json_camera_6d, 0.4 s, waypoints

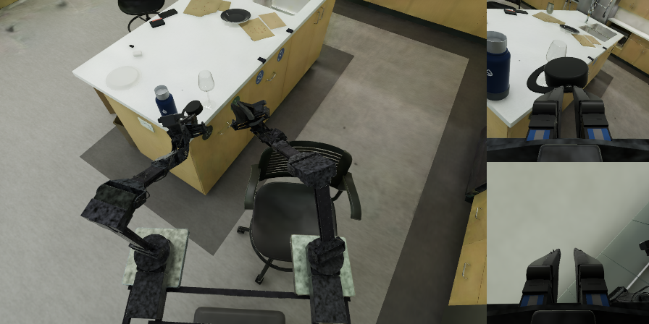R -24 -192 859, -53 -45 -72, -85 26 46, 18. L -201 -180 1021, 8 -76 65, 95 -15 -29, 12. Camera 1112, 0 -51 -86
{"right": {"position": [-0.024, -0.192, 0.859], "rotation": [0.019, -0.855, 0.518, -0.847, 0.262, 0.463], "gripper": 0.018}, "left": {"position": [-0.201, -0.180, 1.021], "rotation": [-0.315, -0.633, -0.707, 0.946, -0.150, -0.287], "gripper": 0.012}}

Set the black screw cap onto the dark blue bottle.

{"right": {"position": [-0.028, -0.198, 0.849], "rotation": [0.010, -0.874, 0.485, -0.854, 0.245, 0.459], "gripper": 0.018}, "left": {"position": [-0.213, -0.208, 1.051], "rotation": [-0.277, -0.591, -0.758, 0.947, -0.299, -0.113], "gripper": 0.000}}
